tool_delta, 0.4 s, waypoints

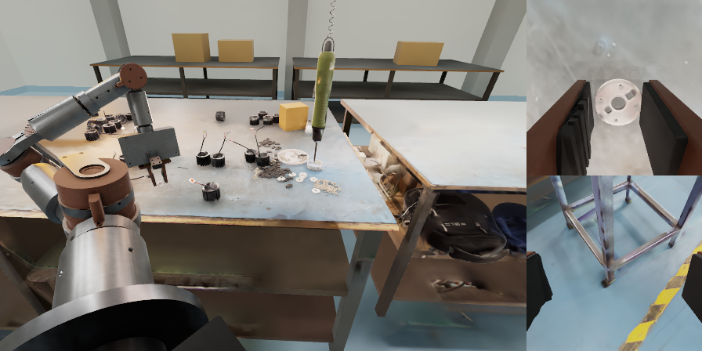R 761 777 -30, 58 64 50, 66 0 -75, 72. L -308 395 633, 10 98 -15, -85 0 -53, 25. Base. Head 49 31. Camera 437, 0 51 86, 100 0 0

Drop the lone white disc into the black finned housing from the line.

R500500500500500500500 L485570452495500513496 B500500499
